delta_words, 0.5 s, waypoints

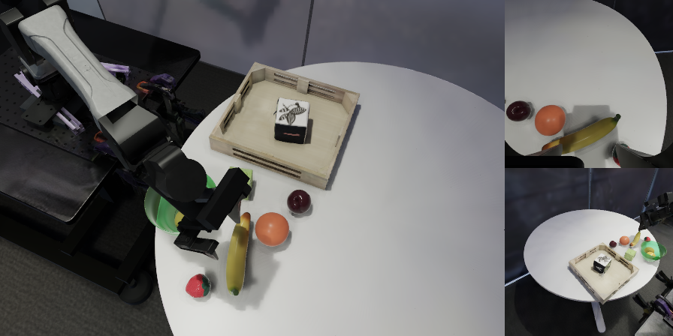R -52 630 246, 63 71 -33, -47 1 -88, 74. Camera 770, 0 85 53, 100 0 0

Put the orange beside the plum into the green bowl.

R right 56 down 38 away 68 tipnear 1 ccw 10
